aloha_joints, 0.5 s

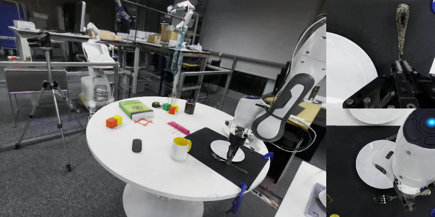R joints 16 18 1 -150 2 168 2, 407 114 40, 0 0 -100, -21 98 0, 6. Camera 173 857 558, 65 -65 -38, -66 -74 13
[0.274, 0.306, 0.010, -2.625, 0.027, 2.933, 0.032, 0.06]

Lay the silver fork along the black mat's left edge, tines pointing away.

[0.278, 0.304, 0.008, -2.619, 0.031, 2.923, 0.036, 0.00]
